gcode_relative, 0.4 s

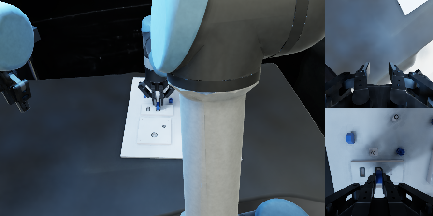R 523 -93 57, -8 -1 -100, -19 -98 2, 11. L 328 247 311, 0 2 -100, -69 -72 -2, 36. Camera -124 0 723, 67 -11 -73, -16 -99 0

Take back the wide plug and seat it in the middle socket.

T1 G91 G1 X0.6 Y-0.1 Z-2.4 A0.0 B-0.4 C0.0 S0.0
T2 G91 G1 X0.0 Y0.0 Z0.0 A0.0 B0.0 C0.0 S35.7
